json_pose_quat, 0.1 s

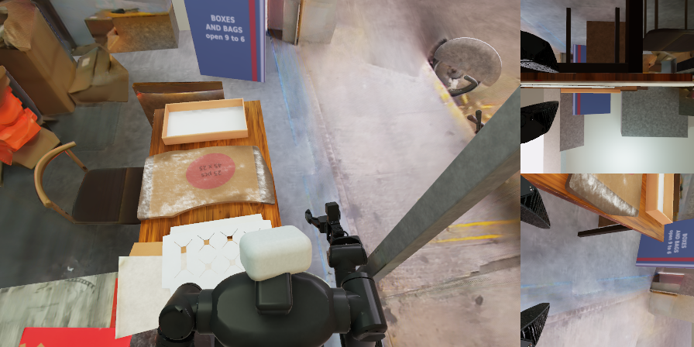R 494 -234 125, 82 11 -56, 15 -99 2, 92. L 23 335 12, 98 19 -1, 1 0 100, 37. Camera -113 19 1376, 54 1 -84, -1 -100 -1
{"right": {"position": [0.494, -0.234, 0.125], "rotation": [0.028, -0.879, -0.070, -0.470], "gripper": 0.092}, "left": {"position": [0.023, 0.335, 0.012], "rotation": [0.446, 0.452, 0.547, 0.545], "gripper": 0.037}}

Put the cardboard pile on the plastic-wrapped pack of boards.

{"left": {"position": [0.029, 0.336, 0.006], "rotation": [0.445, 0.450, 0.548, 0.546], "gripper": 0.035}}
